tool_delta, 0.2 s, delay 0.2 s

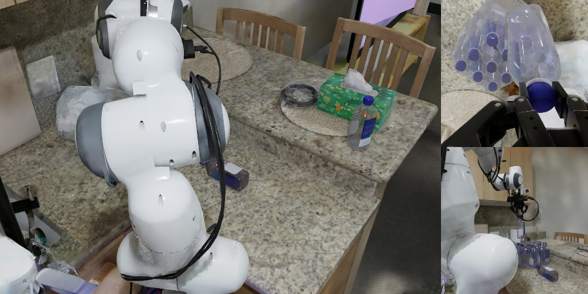R -167 570 1090, -10 89 44, -98 -1 -21, 31. Camera 984, 0 62 78, 100 0 0

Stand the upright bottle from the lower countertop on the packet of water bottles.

R389458586502503504469
